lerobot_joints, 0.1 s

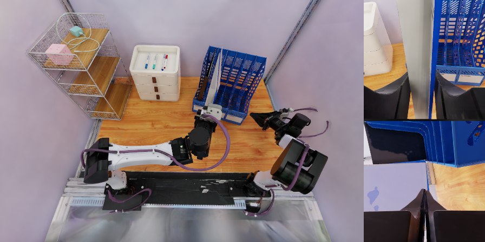R joints -35 83 34 24 -66 69, 335 -340 177, 83 53 -18, -16 -8 -98, 0. L joints -77 93 72 29 -65 10, 247 -78 337, 98 -22 5, -21 -98 -5, 26. Camera -114 11 860, 51 2 -86, 2 -100 -1
{"right_j1.pos": -35.1, "right_j2.pos": 82.7, "right_j3.pos": 33.9, "right_j4.pos": 24.2, "right_j5.pos": -65.9, "right_j6.pos": 68.6, "right_grip.pos": 0, "left_j1.pos": -77.4, "left_j2.pos": 93.4, "left_j3.pos": 71.8, "left_j4.pos": 29.1, "left_j5.pos": -64.7, "left_j6.pos": 10.3, "left_grip.pos": 28}

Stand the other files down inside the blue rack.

{"right_j1.pos": -35.1, "right_j2.pos": 82.7, "right_j3.pos": 33.9, "right_j4.pos": 24.2, "right_j5.pos": -65.9, "right_j6.pos": 68.6, "right_grip.pos": 0, "left_j1.pos": -77.6, "left_j2.pos": 92.3, "left_j3.pos": 71.6, "left_j4.pos": 30.4, "left_j5.pos": -57.9, "left_j6.pos": 10.0, "left_grip.pos": 0}
